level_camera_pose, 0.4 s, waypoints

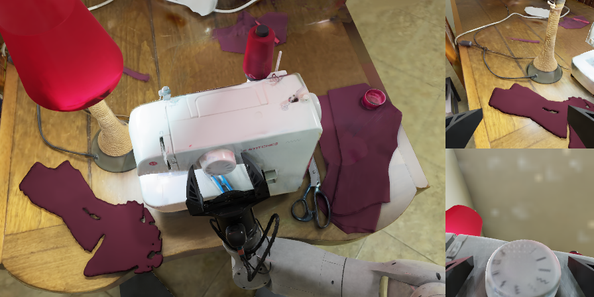R -8 554 230, -26 -81 52, 96 -18 19, 88. L -430 523 78, 19 57 80, 97 -1 -22, 90. Camera 796, 0 91 42, 100 0 0
R498639308474419552596482519088 L392631269519557580597499478090

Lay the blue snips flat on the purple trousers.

R500642302471423557595483525088
